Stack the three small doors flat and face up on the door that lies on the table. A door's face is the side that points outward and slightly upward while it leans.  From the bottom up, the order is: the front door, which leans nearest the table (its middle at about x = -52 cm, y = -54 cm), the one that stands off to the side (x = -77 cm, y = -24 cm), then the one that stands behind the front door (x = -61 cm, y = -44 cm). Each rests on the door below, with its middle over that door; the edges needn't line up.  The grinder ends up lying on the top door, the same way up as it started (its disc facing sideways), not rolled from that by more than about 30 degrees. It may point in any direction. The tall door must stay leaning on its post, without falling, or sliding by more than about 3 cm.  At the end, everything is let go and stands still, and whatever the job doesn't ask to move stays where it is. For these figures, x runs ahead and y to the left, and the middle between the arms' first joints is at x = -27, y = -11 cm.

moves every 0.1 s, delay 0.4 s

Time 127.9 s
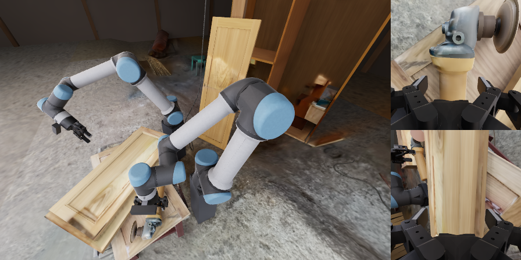C541 R347661416570564469442577527085 L452690331500600500400500500076

L501519501
L501517501
L501514500
L501510500500500500460
L500506500500500500460
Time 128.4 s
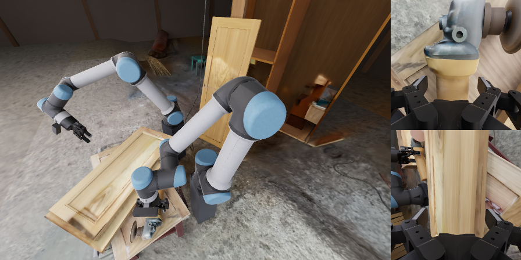C541 R347661416570564469442577527085 L452697331500600500400500500076

L500504500500500500460
L501502500
L501502500501500499460
L501501500501500499460
L501501500500500499460
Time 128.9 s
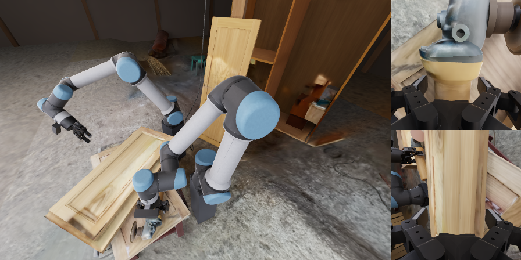C541 R347661416570564469442577527085 L452700331499600500400499500073

L501501500500500499460
L501500500500500500460
hold
hold
hold
